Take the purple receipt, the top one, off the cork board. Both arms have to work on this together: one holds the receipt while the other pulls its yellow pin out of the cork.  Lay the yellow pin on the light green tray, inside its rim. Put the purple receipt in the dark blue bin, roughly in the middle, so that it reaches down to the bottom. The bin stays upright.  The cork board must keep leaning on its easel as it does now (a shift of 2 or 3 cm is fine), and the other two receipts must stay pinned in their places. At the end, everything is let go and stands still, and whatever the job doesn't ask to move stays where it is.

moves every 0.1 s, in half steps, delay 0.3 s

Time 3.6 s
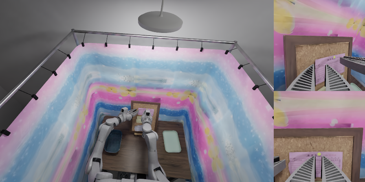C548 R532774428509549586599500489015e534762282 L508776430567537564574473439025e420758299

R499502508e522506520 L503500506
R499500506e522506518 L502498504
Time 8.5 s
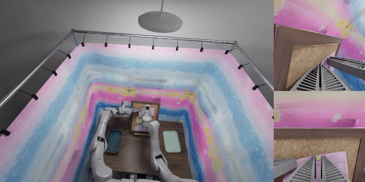C548 R533777435511563577599498488015e536753300 L518779435590532530543441432001e428735329

R502500504
R502500504500500500495
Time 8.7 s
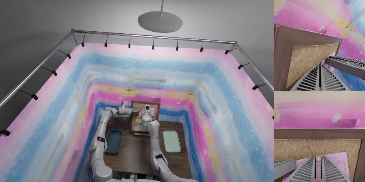C548 R533778435511563577599498488015e537752300 L518779435590532530543441432001e428735329

R502500504500500500495
R500500504500500500495
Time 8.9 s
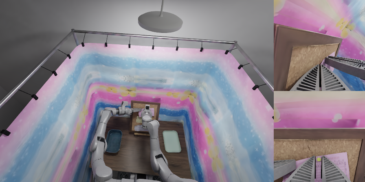C548 R533778436511563577599498488015e537752300 L518779435590532530543441432001e428735329

R500500502502500500495
R500500502502500500495
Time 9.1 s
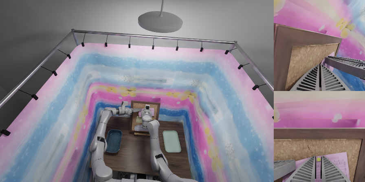C548 R533778436511563577599498488011e537752300 L518779435590531530543440432001e428735329

R500500500500502500495
R499494490500502500509
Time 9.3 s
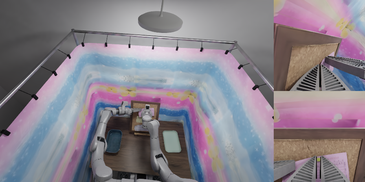C548 R533778436511563577599498488008e537752301 L518779435590531530543440432001e428735329

R498488480e497506492
R500488476504500500500e502518482
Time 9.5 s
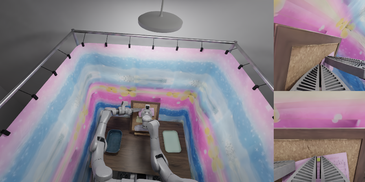C548 R533778436511563577599498488008e537752300 L518779435590531530543440432001e428735329

R498492480508498499500
R499496484508500499500
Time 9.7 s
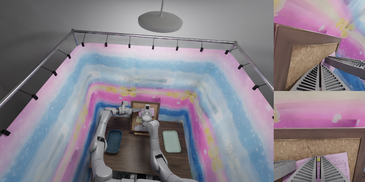C548 R533777435511563577599498487008e537753300 L518779435590531530543440432001e428735329

R499500486
R501500488504500500500
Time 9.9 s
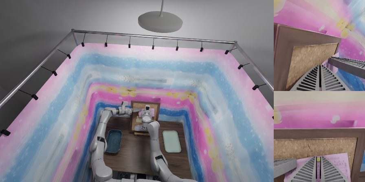C548 R533775433511561578599498487008e537754298 L518779435590531530543440432001e428735329

R501500488506500497500
R501500488506500497500
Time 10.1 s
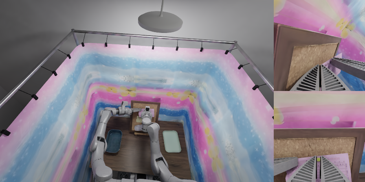C548 R533775432511559580599499487008e538756296 L518779435590531530544440432001e428735329

R503500488
R503502492
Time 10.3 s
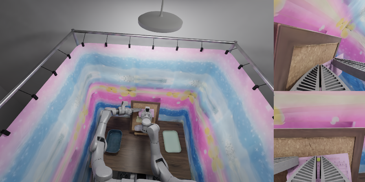C548 R532774431511558581599499488008e538758294 L518779435590531530544440432001e428735329

R504504496
R504504498
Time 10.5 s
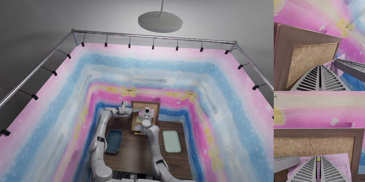C548 R532774430511556582599499488008e539759293 L518779435590532530544440432001e428735329

R504504498
R504504498
